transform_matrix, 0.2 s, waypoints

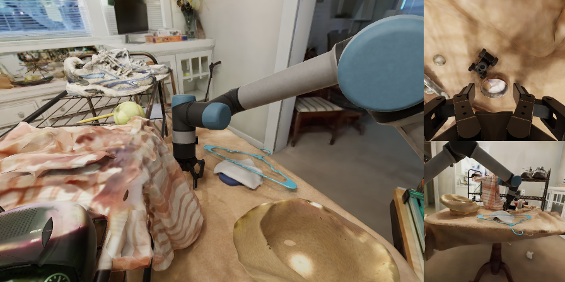R 741 134 29, -13 28 -95, -82 -57 -6, 54. Camera 381 525 523, 45 -72 -52, -85 -52 -2
matrix: 0.560 -0.819 -0.127 0.741 -0.771 -0.571 0.280 0.134 -0.302 -0.059 -0.951 0.029; gripper: 0.054

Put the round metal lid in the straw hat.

matrix: 0.562 -0.816 -0.133 0.740 -0.769 -0.575 0.280 0.134 -0.305 -0.055 -0.951 0.025
